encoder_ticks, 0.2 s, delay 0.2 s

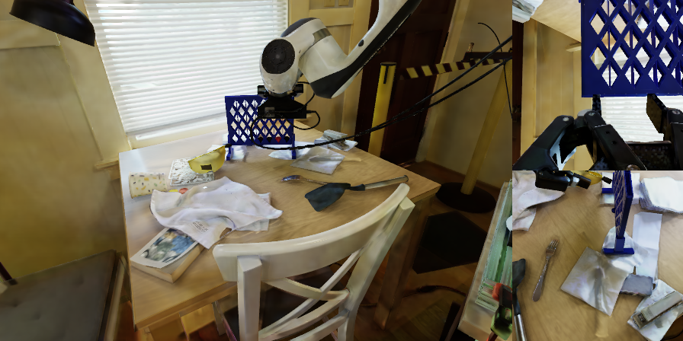R joints 41 25 -26 -109 -74 129 125, 708 55 261, 56 -69 -45, 78 63 1, 50. Camera 132 741 470, 64 -60 -48, -71 -70 -6
2520,2337,1757,811,1208,3519,3470,50

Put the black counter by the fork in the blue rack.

2487,2287,1794,786,1321,3564,3359,50
